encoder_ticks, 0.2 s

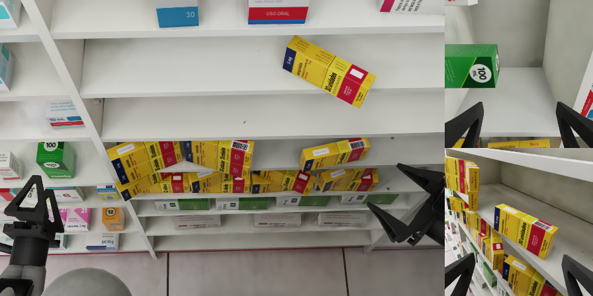R joints 18 46 -21 -69 31 -61 -41, 322 -224 -87, 67 74 -7, 74 -67 11, 85. L joints 40 38 16 -92 112 20 -42, 341 369 -89, 100 -9 1, -1 1 100, 70. Camera 16 70 810, 40 -1 -92, -3 -100 0
2248,2576,1807,1265,2398,1355,1579,85,2503,2482,2230,1003,3325,2276,1569,70

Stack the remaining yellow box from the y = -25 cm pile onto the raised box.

2242,2532,1835,1309,2395,1348,1530,86,2503,2482,2230,1003,3325,2276,1569,69
